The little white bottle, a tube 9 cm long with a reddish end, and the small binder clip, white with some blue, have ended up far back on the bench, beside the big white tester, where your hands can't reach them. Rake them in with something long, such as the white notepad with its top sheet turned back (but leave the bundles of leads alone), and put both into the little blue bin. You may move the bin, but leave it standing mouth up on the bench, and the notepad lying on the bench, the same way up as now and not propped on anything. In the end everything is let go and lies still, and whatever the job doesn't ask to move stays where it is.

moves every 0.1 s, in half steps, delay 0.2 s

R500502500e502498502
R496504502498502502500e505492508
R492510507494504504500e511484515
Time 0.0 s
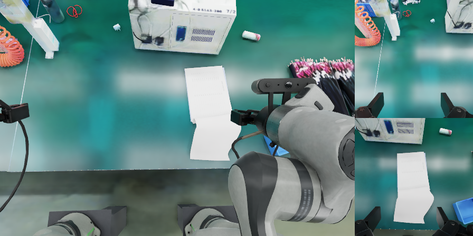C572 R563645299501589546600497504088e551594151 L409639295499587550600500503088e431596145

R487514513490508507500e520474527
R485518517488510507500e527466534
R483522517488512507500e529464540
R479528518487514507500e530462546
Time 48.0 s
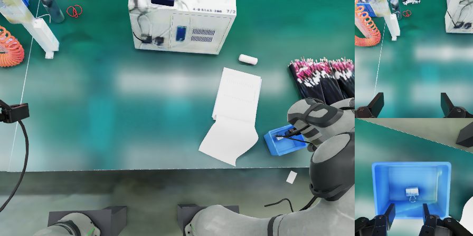C572 R647731305500600500405500469047e587585246 L409639295499587550600500503088e431596145

R502506502
hold
hold
hold
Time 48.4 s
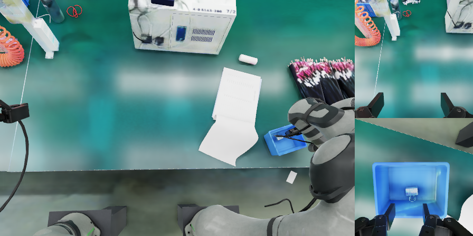C572 R647733305500600500405500469047e586585245 L409639295499587550600500503088e431596145

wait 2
R501500510500498500500e500502504
R505502538502490498500e505512516
R510504579504480496500e509524533
R509510618506472494500e512540553
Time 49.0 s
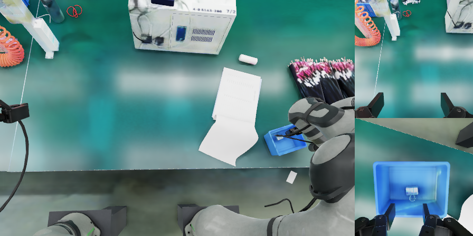C572 R647732307500600500406500466047e587587247 L409639295499587550600500503088e431596145

R505512646508464493500e509552565
R495514665509458491500e506562572
R480516680509454491500e500570576
R462518687511452491500e492578579
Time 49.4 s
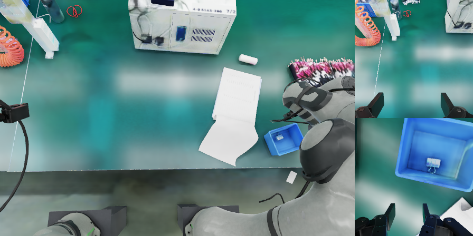C572 R647734336505600506418508443047e588596258 L409639295499587550600500503088e431596145

R448520689511450491500e484584579
R434520680511452491500e478586574
R422520664509454491500e473586566
R417518647509458491500e470582556
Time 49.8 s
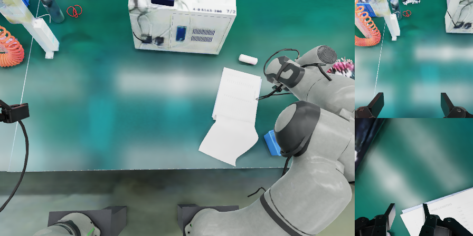C572 R636738375508598517446519418047e585611273 L409639295499587550600500503088e431596145

R421516622509464491500e469574544
R431514596508470493500e473562534
R447510568506478496500e478548524
R469504540504488498500e487528513
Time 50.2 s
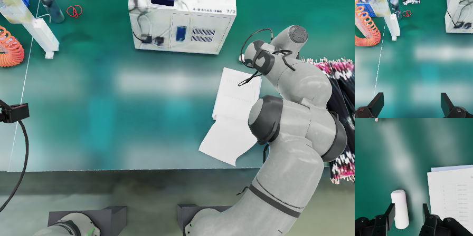C572 R618741401508596526471527408047e579625282 L409639295499587550600500503088e431596145

R489500515e496510504
hold
hold
hold
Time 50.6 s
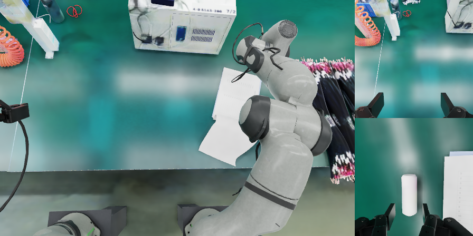C572 R615742406508596528476529407047e577630285 L409639295499587550600500503088e431596145

hold
hold
hold
R503520508500498500512
